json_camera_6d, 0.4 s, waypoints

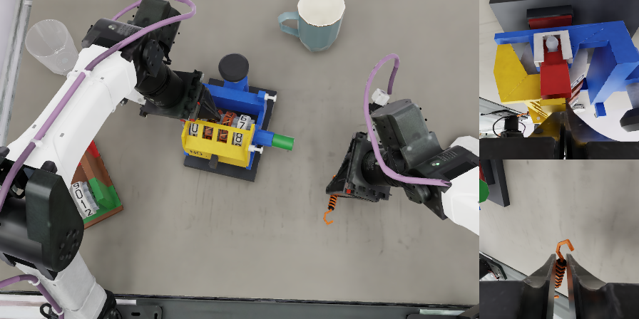R 164 47 846, -42 1 91, 87 27 41, 13. L -49 -74 842, 34 29 90, 26 -94 20, 0. Camera 891, -7 -31 -95
{"right": {"position": [0.164, 0.047, 0.846], "rotation": [0.239, -0.964, 0.118, 0.874, 0.266, 0.406], "gripper": 0.013}, "left": {"position": [-0.049, -0.074, 0.842], "rotation": [-0.902, -0.166, 0.397, 0.262, -0.944, 0.201], "gripper": 0.000}}

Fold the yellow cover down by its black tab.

{"right": {"position": [0.160, 0.046, 0.873], "rotation": [0.239, -0.967, 0.087, 0.866, 0.253, 0.430], "gripper": 0.000}, "left": {"position": [-0.048, -0.071, 0.840], "rotation": [-0.903, -0.163, 0.396, 0.257, -0.946, 0.196], "gripper": 0.000}}
